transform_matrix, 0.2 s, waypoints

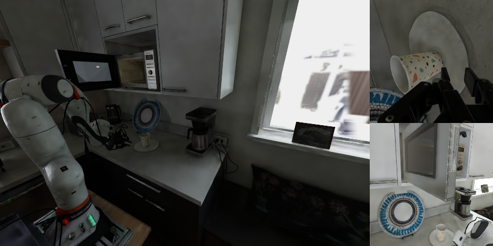R 470 190 101, 73 -26 -63, -57 29 -77, 28. Camera -137 -681 646, 81 46 -36, 49 -87 -2
matrix: -0.387 -0.565 0.729 0.470 -0.920 0.293 -0.261 0.190 -0.066 -0.771 -0.633 0.101; gripper: 0.028

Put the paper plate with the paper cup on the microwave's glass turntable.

matrix: -0.328 -0.549 0.769 0.479 -0.943 0.232 -0.238 0.206 -0.047 -0.803 -0.594 0.093; gripper: 0.022
